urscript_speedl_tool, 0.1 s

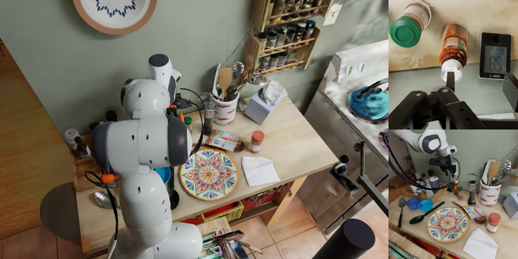R -128 929 839, -1 98 22, -98 3 -19, 54. Camera 1126, 0 79 61, 100 0 0

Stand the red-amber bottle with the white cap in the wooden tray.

speedl(in_tool([-0.005, -0.035, 0.016, 0.01, 0.03, 0.03]), a=5)
rq_move(99)
